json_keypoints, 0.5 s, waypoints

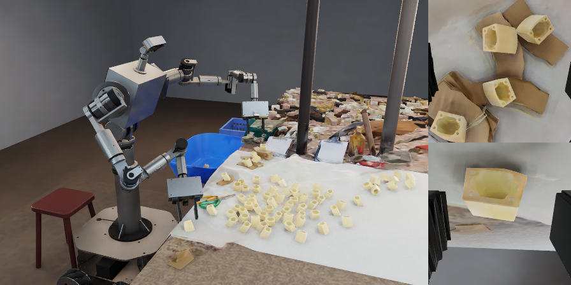R 399 -420 40, 41 -65 -64, 85 53 0, 55. L 482 317 179, 17 -36 -92, -90 -43 1, 72. Camera 967 -1676 858, -32 88 -34, 94 34 0
{"right": {"points": [349.5, -342.4, 117.0, 366.8, -440.1, 39.8, 430.4, -399.9, 39.8]}, "left": {"points": [461.9, 360.9, 288.5, 440.4, 297.7, 178.8, 523.3, 336.8, 178.3]}}

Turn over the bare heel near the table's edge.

{"right": {"points": [355.3, -358.3, 104.5, 391.6, -444.2, 27.3, 419.3, -426.1, 27.2]}, "left": {"points": [462.8, 363.8, 287.4, 441.6, 300.0, 177.9, 524.9, 339.0, 177.7]}}
